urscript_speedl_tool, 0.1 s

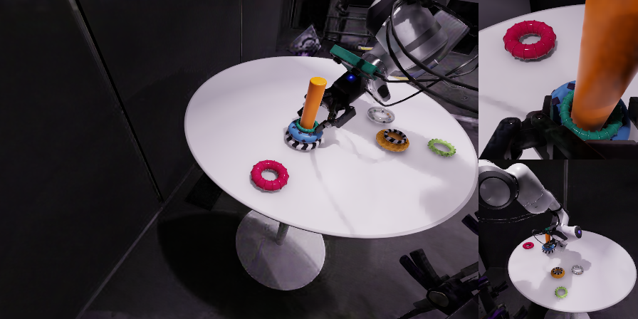R 193 396 518, -74 57 -35, -42 1 91, 79. Camera 464, 1 73 69, 100 -1 0

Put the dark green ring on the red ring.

speedl(in_tool([0.000, 0.000, 0.000, 0.00, 0.00, 0.00]), a=5)
rq_move(27)
